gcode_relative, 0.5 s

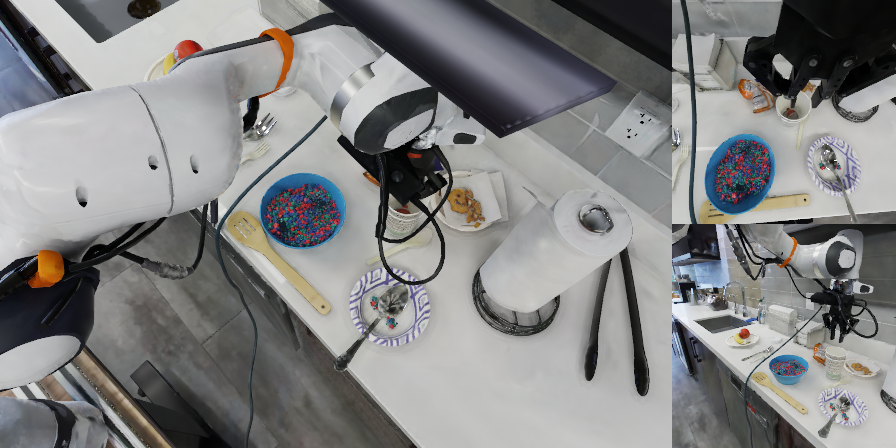R 688 -189 205, 1 -1 -100, -17 -99 1, 34. Camera 302 -369 876, 34 30 -89, 66 -75 0

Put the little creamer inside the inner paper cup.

G91 G1 X0.6 Y0.0 Z-1.2 A0.1 B0.1 C0.0 S34.4
